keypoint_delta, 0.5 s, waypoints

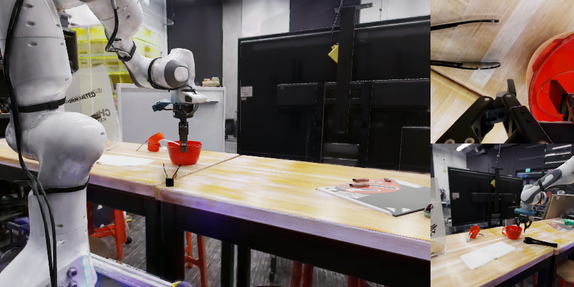R -115 170 1065, 0 99 10, -8 -10 99, 44. Camera 243, 0 14 99, 100 -1 0

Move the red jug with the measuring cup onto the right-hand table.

R499500500495496540501504461
